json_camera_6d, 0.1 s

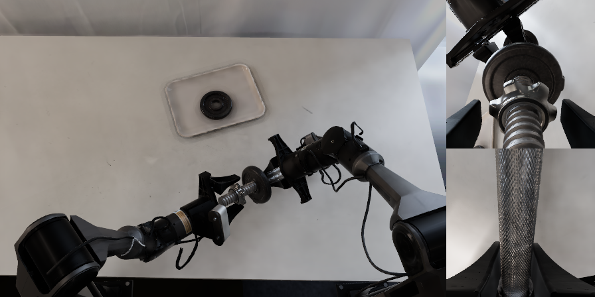R 115 69 876, -52 35 78, 44 89 -10, 25. L 28 103 826, 78 -35 51, 12 90 42, 69. Camera 930, -1 -41 -91
{"right": {"position": [0.115, 0.069, 0.876], "rotation": [0.729, -0.288, 0.621, 0.441, 0.891, -0.104], "gripper": 0.025}, "left": {"position": [0.028, 0.103, 0.826], "rotation": [0.608, 0.269, -0.747, 0.124, 0.897, 0.424], "gripper": 0.069}}

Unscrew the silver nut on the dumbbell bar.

{"right": {"position": [0.115, 0.069, 0.876], "rotation": [0.729, -0.288, 0.620, 0.441, 0.892, -0.104], "gripper": 0.000}, "left": {"position": [0.029, 0.105, 0.826], "rotation": [0.530, 0.816, -0.232, -0.333, 0.452, 0.827], "gripper": 0.070}}
